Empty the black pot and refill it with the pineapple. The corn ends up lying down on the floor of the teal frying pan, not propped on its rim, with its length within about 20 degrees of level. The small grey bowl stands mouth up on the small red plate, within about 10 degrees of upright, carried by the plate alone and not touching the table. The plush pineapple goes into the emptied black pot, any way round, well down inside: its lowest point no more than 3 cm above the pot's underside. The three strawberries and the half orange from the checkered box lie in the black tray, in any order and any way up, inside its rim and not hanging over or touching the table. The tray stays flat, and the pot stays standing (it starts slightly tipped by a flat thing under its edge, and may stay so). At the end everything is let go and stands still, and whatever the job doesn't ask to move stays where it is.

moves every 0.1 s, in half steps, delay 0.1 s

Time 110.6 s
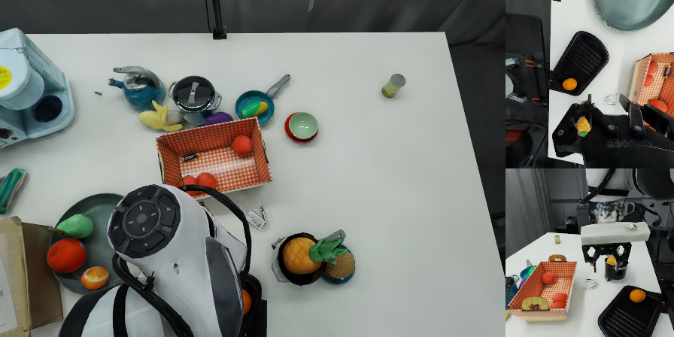C573 R480656260507600496473505596067e505532163

R443574700477416484500
R447574695471408487500
R449574691469404486500
R459568665472418488500
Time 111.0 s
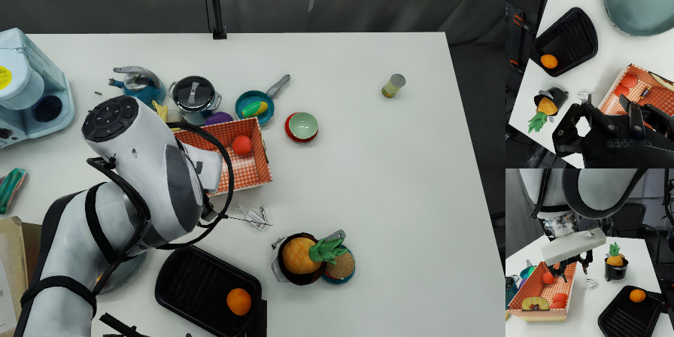C573 R472662284515598490435518574067e494545185

R466562640480432489500
R477550599488456491500
R487540565495476491500
R492532542498488492500
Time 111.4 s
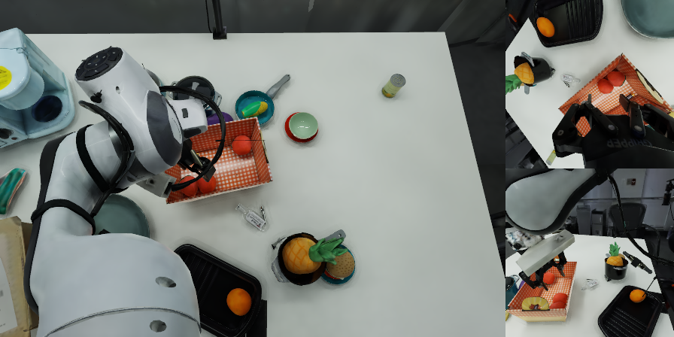C573 R468667300521597485416525547067e489561201

R496526528499494491500
R496524521500496493500
R497526518502496492500
R497526515501498495500
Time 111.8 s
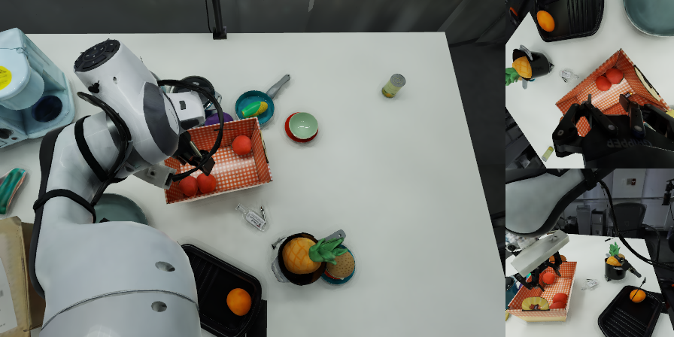C573 R468667302522596485414527544067e488565203

R499522510
R499512505
hold
R498494501
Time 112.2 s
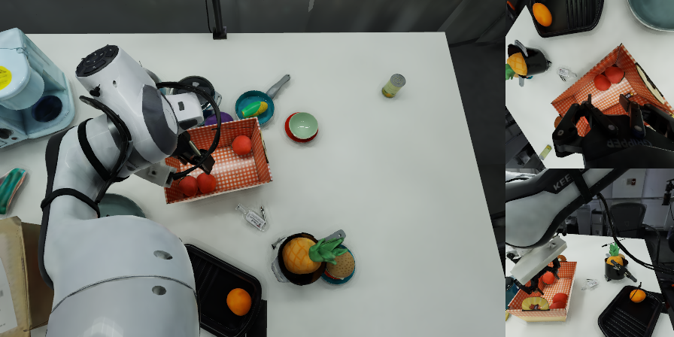C573 R468671304524596485414528543067e487569205

R499492498
R500494496
R501496495
R500498493
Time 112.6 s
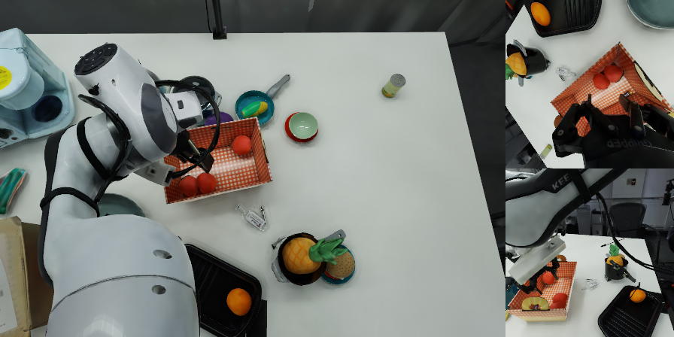C573 R467671305524596486415528544067e487569205

R500498493
R501498495
R501498495
R501498495
R505522493499506498500
R509548488499512498500
R515568486499510498500
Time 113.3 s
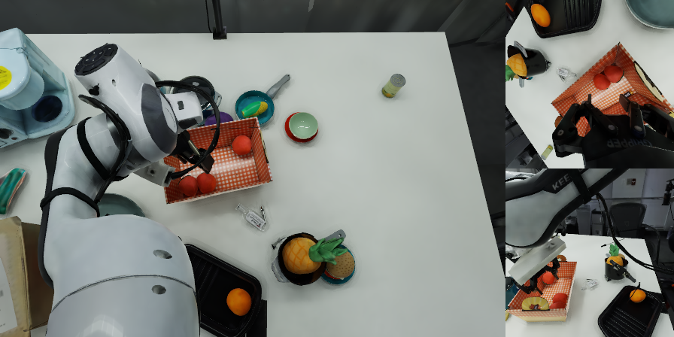C573 R468671304524596485416529545067e487569205

R517582490500506500500
R517588497
R519588501
R516578504
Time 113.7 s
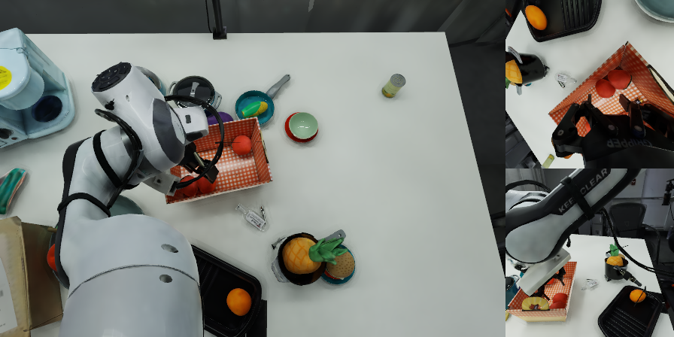C573 R470681300525595482417531547067e487571206

R515566505
R510544510
R507530512
R504520511
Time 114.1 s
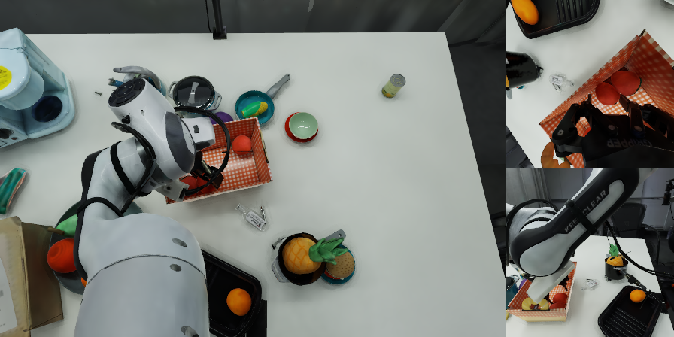C573 R472688299525595482418531547067e487572207

R503518512
R503516512
R504516514
R503514512504502500460
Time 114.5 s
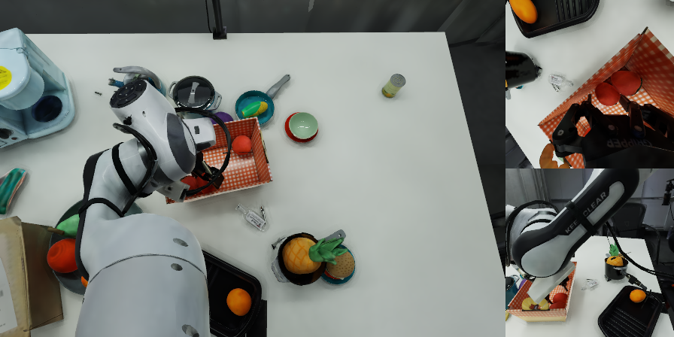C573 R472689300525595482417530548067e487572207

R501508509503502501460
R499504505502500499460
R497500502500500500460
R497498502500500500460
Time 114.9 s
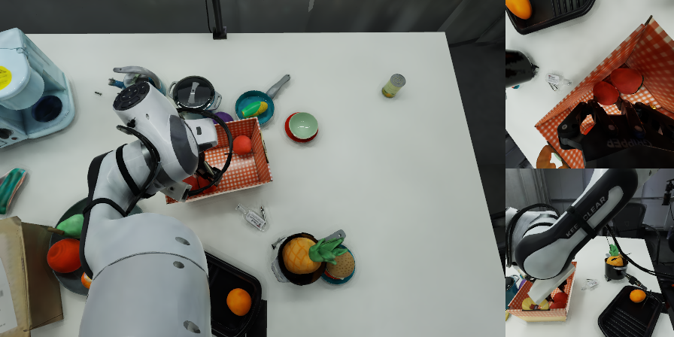C573 R472690301525596484418529548045e487573208

R497498502500500500460
R497498502500500500460
hold
hold
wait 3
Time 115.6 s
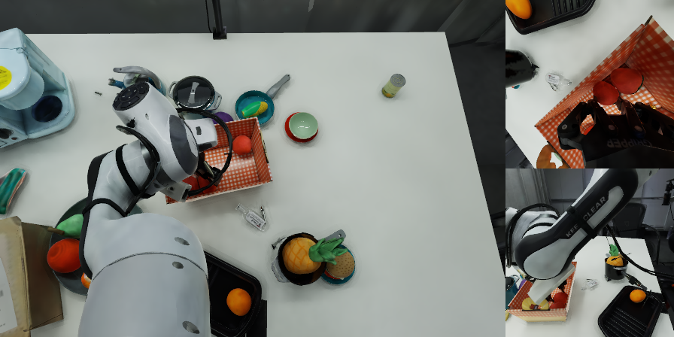C573 R472690301525596484418530548045e487573208

hold
hold
hold
hold
hold
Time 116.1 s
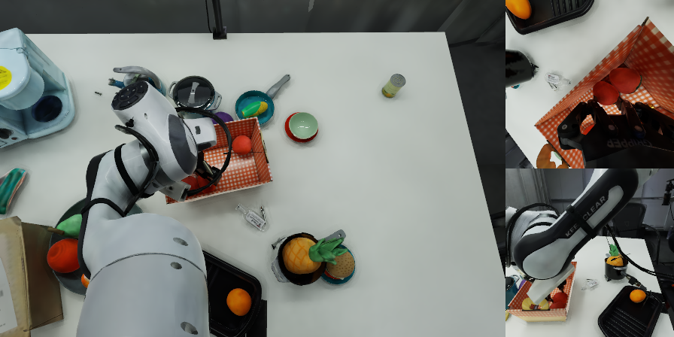C573 R472690301525596484418529548045e487573208

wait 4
R495476503
R490452506
R480418509
R474392511
R473368497501502502490
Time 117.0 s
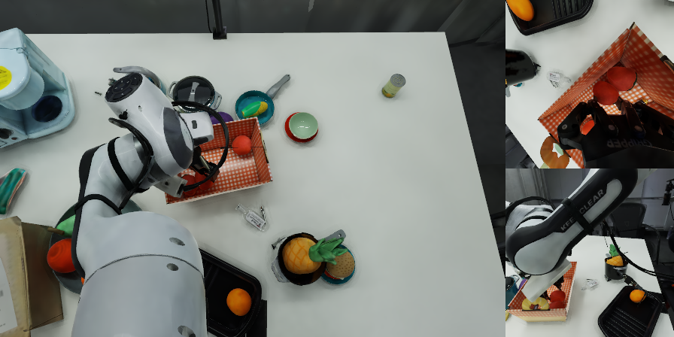C573 R470685303525596484418529549045e486572207

R475354480503504505490
R475366433509512511490
R477382389514520515490
R482424334516524519490
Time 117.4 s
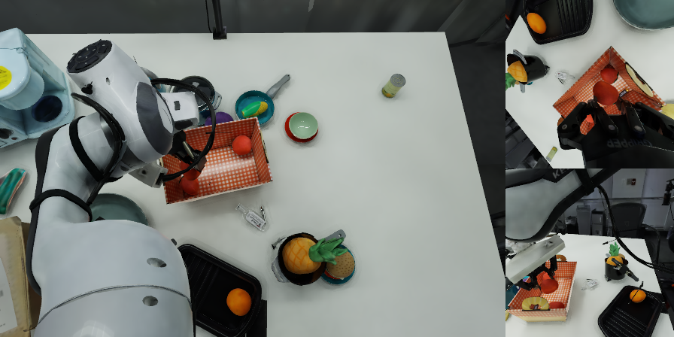C573 R464666303521597487418525552045e487564202

R486458297518526522490
R492496271517524520490
R503528246511520519490
R510562231506516515490
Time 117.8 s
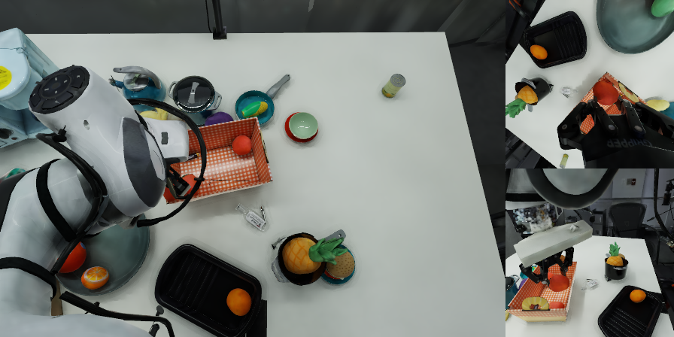C573 R458656287509599496424510564045e492546185

R514578230505514513490
R512582257507512512490
R505574286510510513490
R505572349509508511490
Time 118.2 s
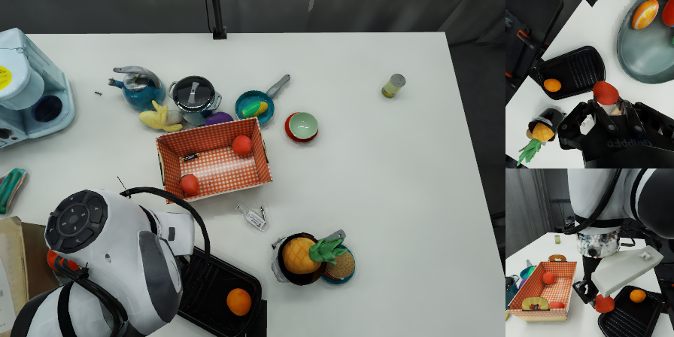C573 R457668254504600496428506569045e498535169

R506576399508504507490
R507580445507502505490
R506584471506502503490
R502576483
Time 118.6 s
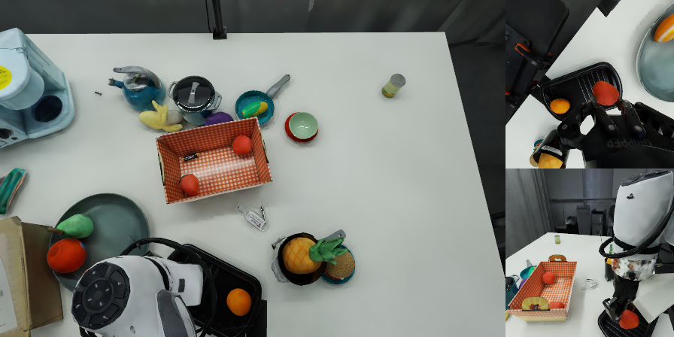C573 R458679240501600498430502571045e498534166

R499568487
R497544490
R495522491
R493506492502498503514
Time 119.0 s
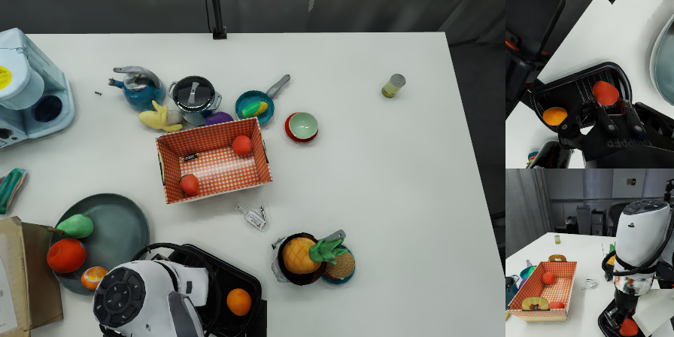C573 R459689239501600499431502572045e495537172

R493498492502498503513
R493496495502498503513
R496498493501498502507
R500498493
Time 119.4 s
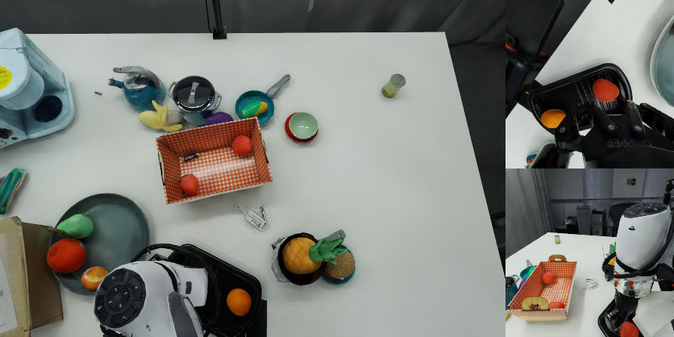C573 R458690238500600499430501572058e494537172

R503498494
R506498494
R506498494
R504498495
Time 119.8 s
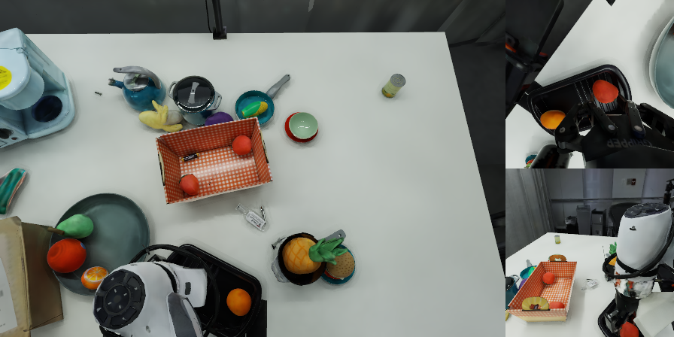C573 R458690238500600499430501572058e494537172

R502496496
R501496497
R502496499
hold
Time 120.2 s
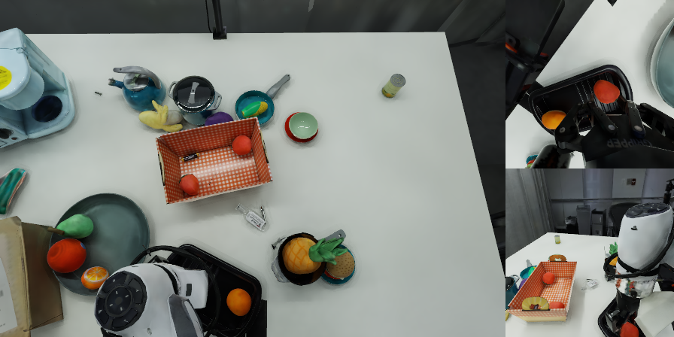C573 R458690238500600499430501572058e495537172

hold
hold
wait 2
R501476502500498500505
R501450502500498500505
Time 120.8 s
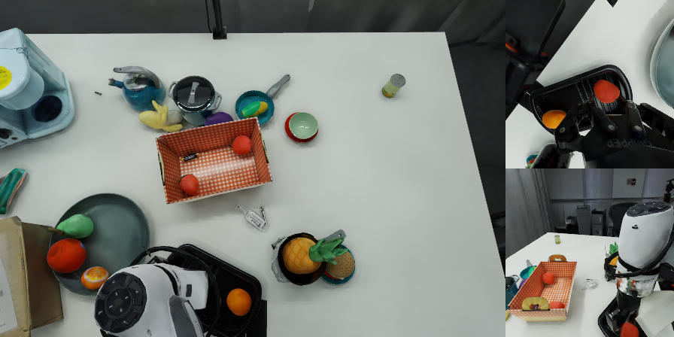C573 R458689238500600499430500572059e495537171

R502418503
R505396504497494499500
R510390538493478504500
R513392574488460507500
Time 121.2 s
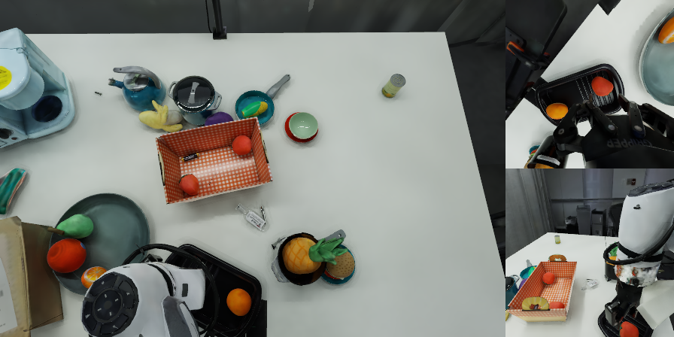C573 R458680239499600500428499570063e498534166

R516414618485446514500
R513438650481438516500
R511468670482430520500
R503492681481424523500
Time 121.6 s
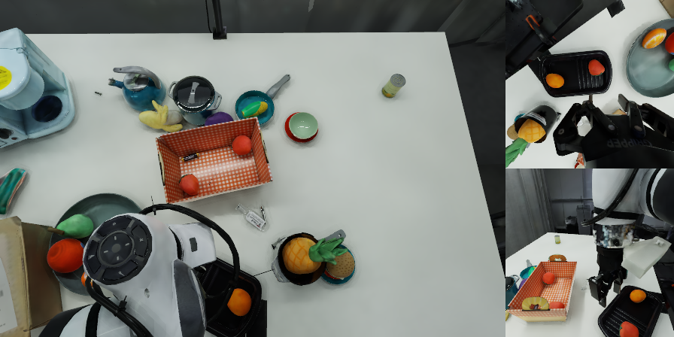C573 R461664254493600496412496548063e502533165

R497510687479414528500
R495520690480404533500
R488528683481394543500
R483534674484388551500
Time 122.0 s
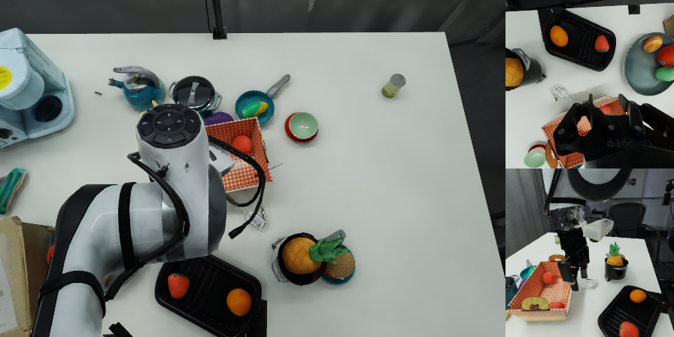C573 R465660277485598484401486505063e501542183

R478544640488390558500
R473550613492394562500
R468546581497414555500
R469542550498432548500
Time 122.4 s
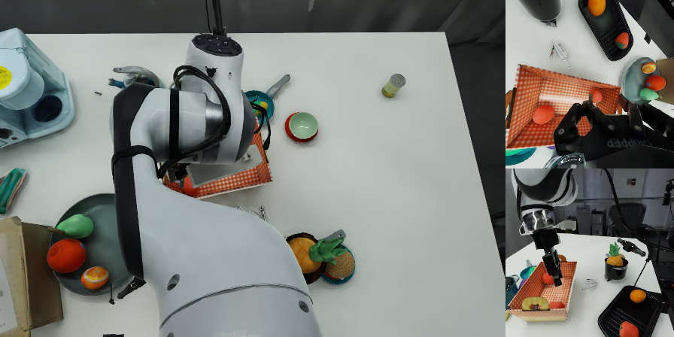C573 R466664294474591468420461455063e504560204

R470532529498458532500
R473520518497478518500
R477512511496490509500
R479508508496496505500
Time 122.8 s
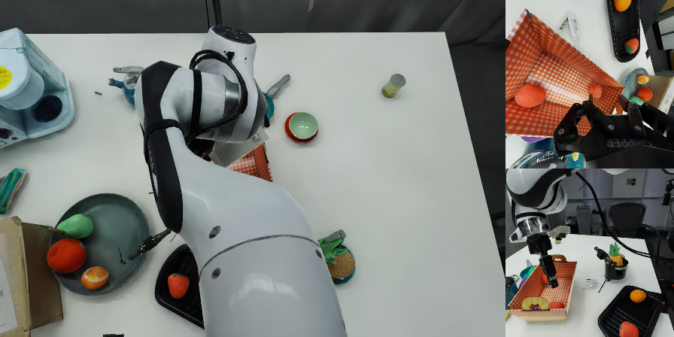C573 R465668299469587462438451438063e507572211

R481508504495498503500
R485512502495500503500
R488514503
R491512505
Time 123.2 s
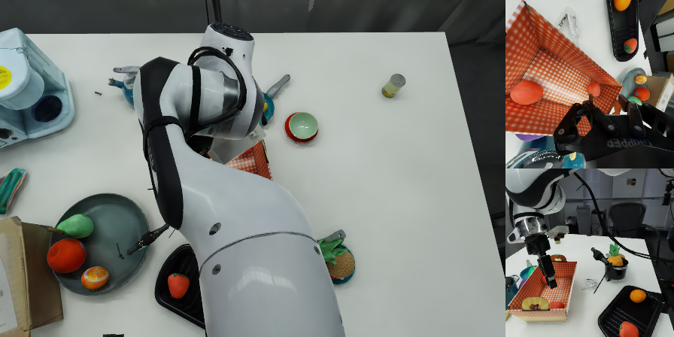C573 R463668299468586461440450438063e507574212

R493506504
R495498503
R498494501
R502494499
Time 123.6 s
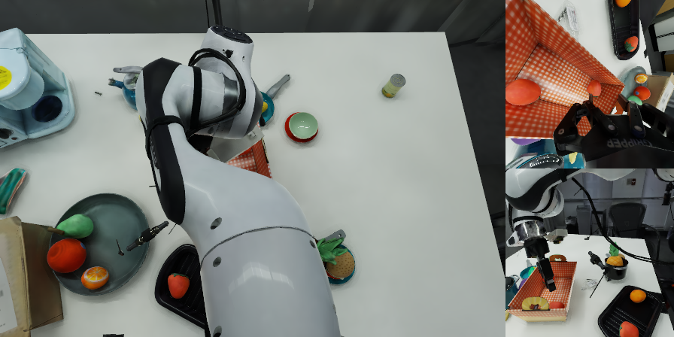C573 R462669300467586460441448438063e506576214

R503496498
R505498497
R505500497
R504498495
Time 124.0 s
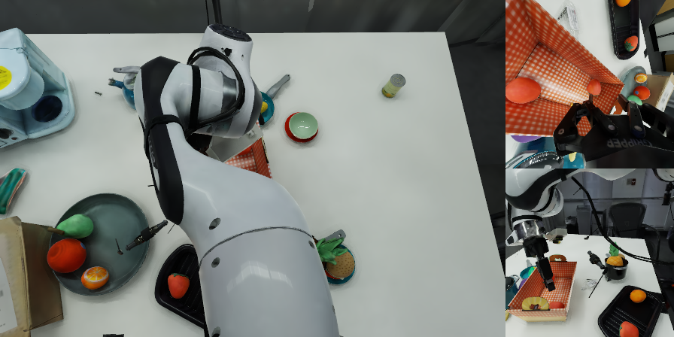C573 R462669300467586460441449438063e506576214

R502498496
R500498496
R500498496
R500498496
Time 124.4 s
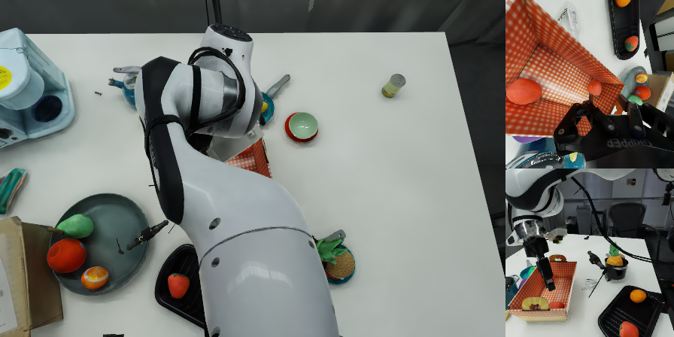C573 R462669300467586460440449439063e506576214

R502498496
R502498496
R502498496
R501500495
R500500496
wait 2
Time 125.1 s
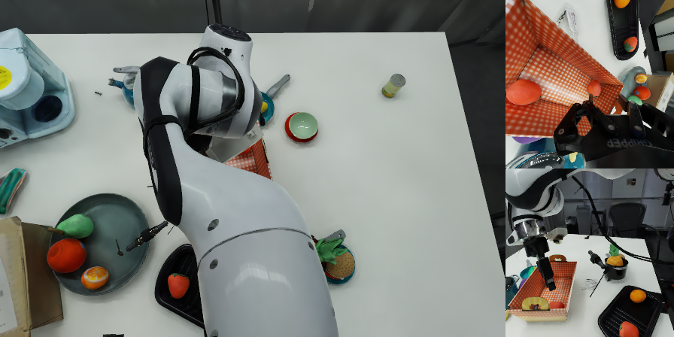C573 R462669299468586460440449439063e506576213

hold
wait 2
R507522512501494502500
R512540521504486502500
R506560515504486502500
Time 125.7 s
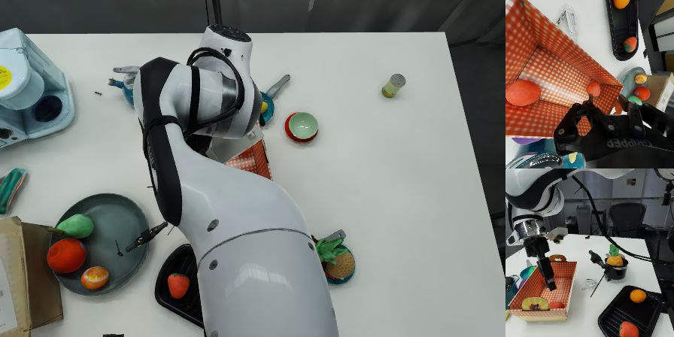C573 R462669299468586460440449438063e506576213

R499574510504488502500
R490580503503492501500
R484578500504494500500
R481574495504494500500
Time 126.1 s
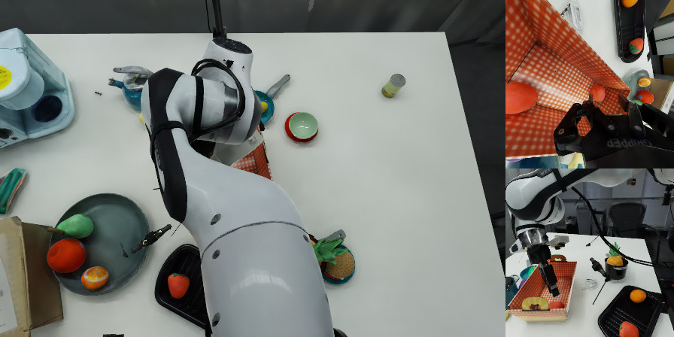C573 R462677298468585458443447437063e506579215

R478570490506494499500
R482560492507496500500
R484552493505496501500
R490536499505496501500
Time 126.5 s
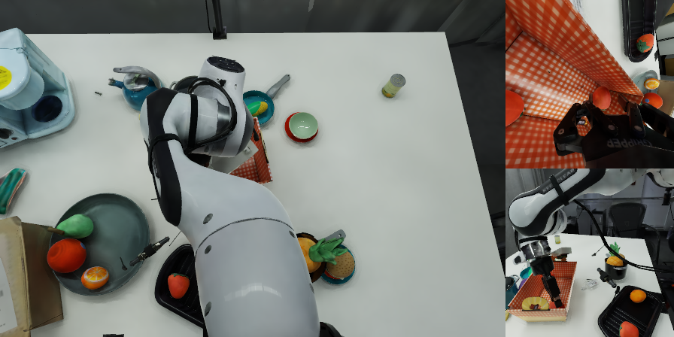C573 R460685295469585458442448437063e504580215

R492524502505496501500
R492516507505496501500
R491514505504494502500
R491514505504494502500
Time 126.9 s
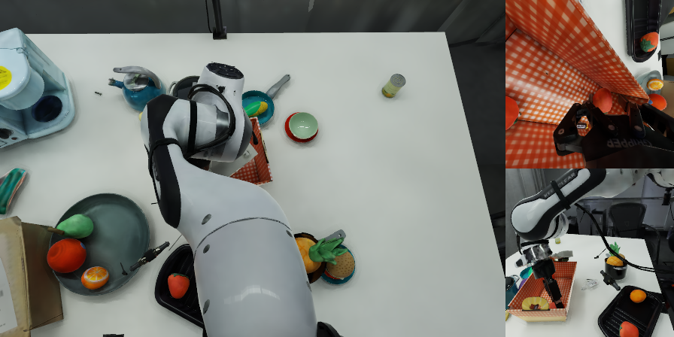C573 R459687294469585459442448437063e504580215

R491514505504494502500
R494512506504496502460
R497510506503498501460
R500508504502498499460
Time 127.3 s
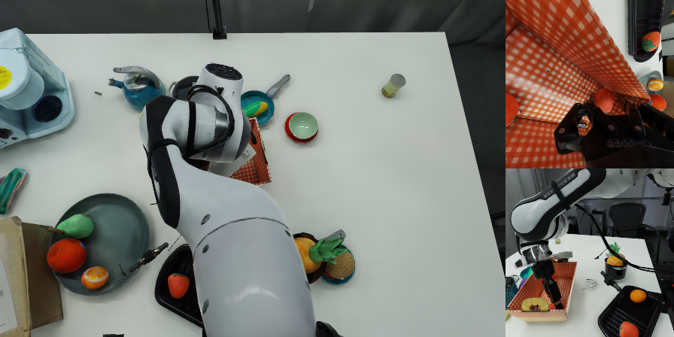C573 R458688295468586459444448435054e504580215

R502504503502498499460
R505502504502498499460
R505502504500500500460
R505502504499500498460
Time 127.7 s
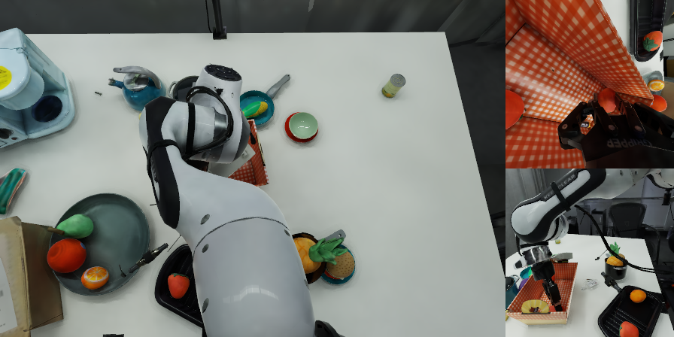C573 R458688295468586459444448435043e504581215

R505502504
R505502504
R505502504
R505502504
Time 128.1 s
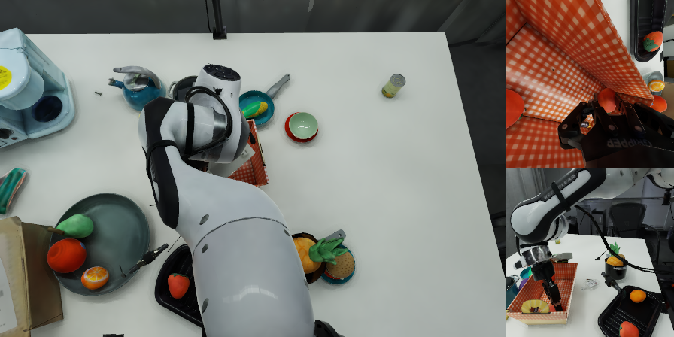C573 R458688295469586459445449434043e504581215

R505502504
R505502504
R504502502
R504502502
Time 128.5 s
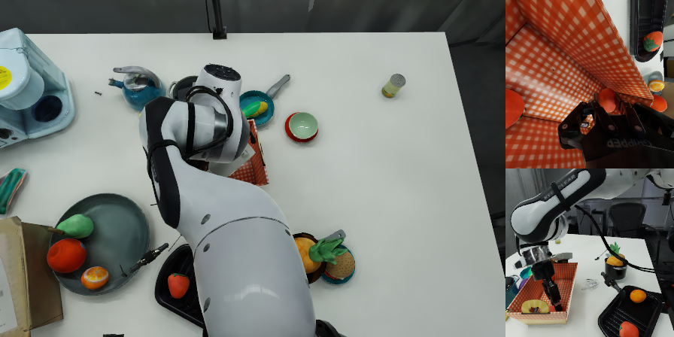C573 R458688295469586459445449435043e504581215

hold
hold
hold
hold
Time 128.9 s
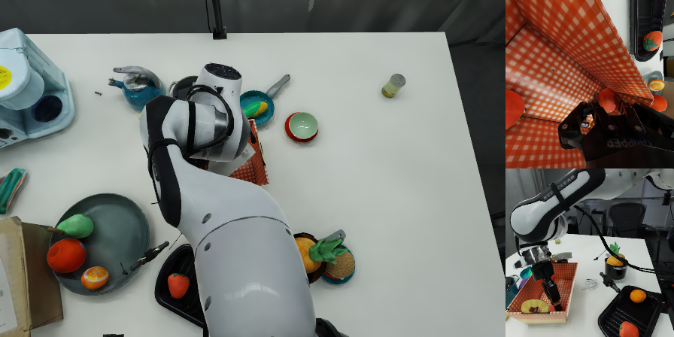C573 R458688295469586459444448435043e504581216

hold
R510480510
R517460520
R525430532
R529406538
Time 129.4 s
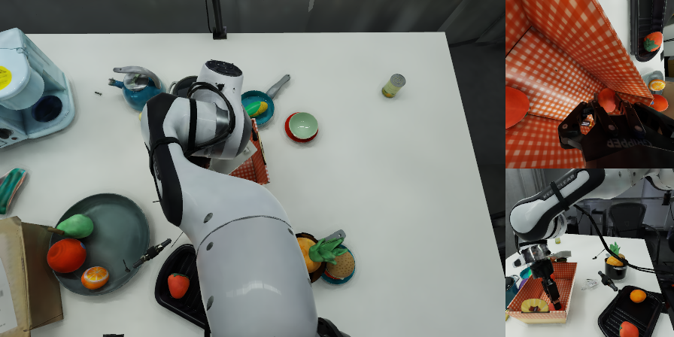C573 R460687297470586459443449435042e505582216

R524388525501498502490
R517380509504496502490
R513376458508488502490
R505398444508486502490
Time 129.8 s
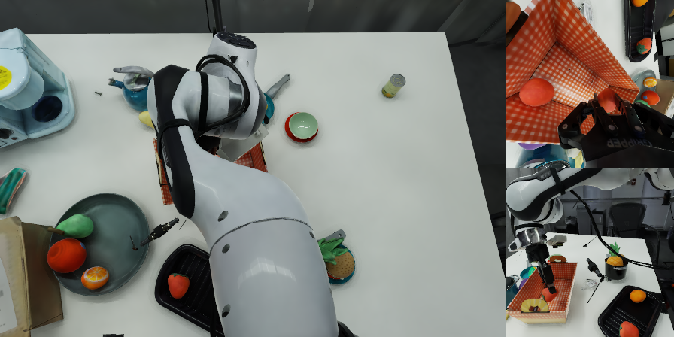C573 R466675303470587462443451434042e507580215

R509388400510480501490
R513394356517474502490
R520398319522470501490
R526408286527466498490
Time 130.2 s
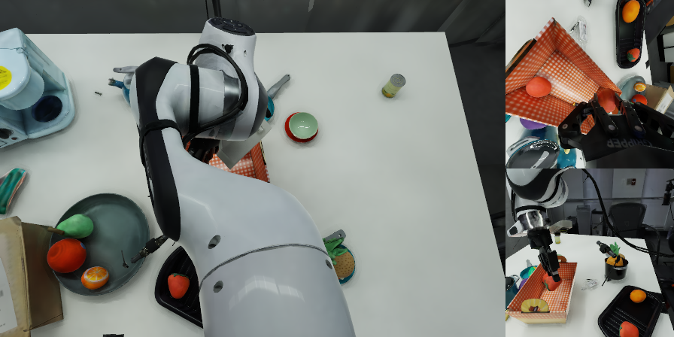C573 R467662297473589465449455427042e508565207

R534424251526464497490
R540462218525458492490
R548498197525452488490
R554534187529444483490
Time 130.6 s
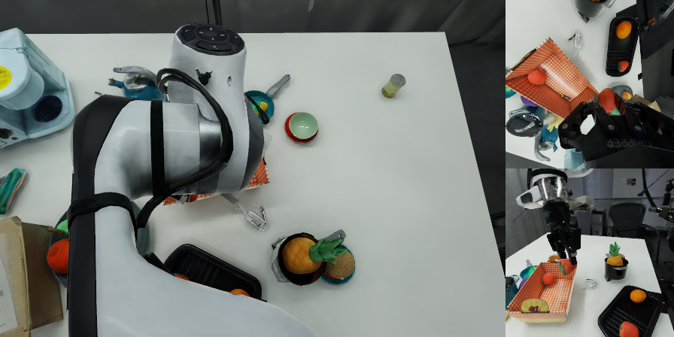C573 R468644280478595477462470413042e508542184

R559556183533438481490
R563594202534436478490
R564624224533438476490
R564656275526450478490
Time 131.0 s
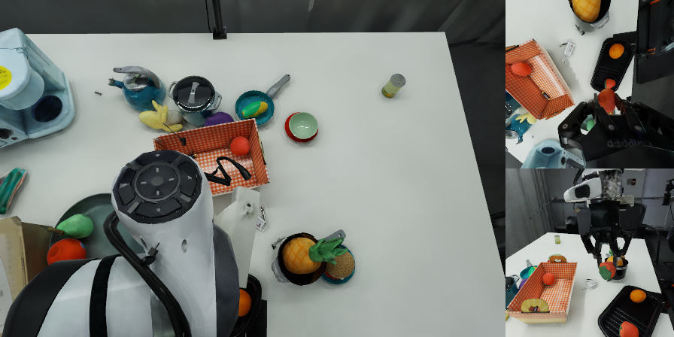C573 R470647250490599489488488402042e507530155

R554662339523460484490
R541640407518474492490
R528624449512486497490
R518608476507492500490
